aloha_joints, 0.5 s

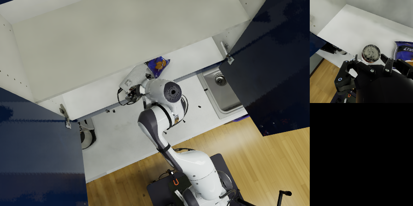R joints 2 9 4 -65 14 106 153, 684 123 712, 49 29 -82, 50 -87 -1, 87. Camera 340 166 1683, 23 -10 -97, -40 -92 0
[0.034, 0.160, 0.069, -1.128, 0.251, 1.852, 2.678, 0.99]

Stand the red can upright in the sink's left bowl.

[0.045, 0.221, 0.069, -1.030, 0.233, 1.812, 2.687, 0.28]
